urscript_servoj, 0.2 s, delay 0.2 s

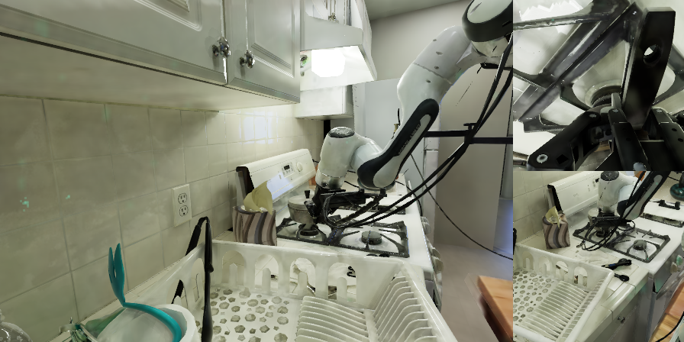R joints -63 36 32 -116 -78 156 82, 570 -329 54, 27 -32 -91, 77 64 -1, 21. Camera 366 525 373, 46 -87 -16, -89 -46 -4
servoj([-1.1032, 0.6302, 0.5669, -2.0178, -1.3545, 2.7276, 1.4285])
rq_move(196)

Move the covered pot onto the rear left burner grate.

servoj([-1.1001, 0.6639, 0.5640, -1.9950, -1.3859, 2.7234, 1.4547])
rq_move(255)
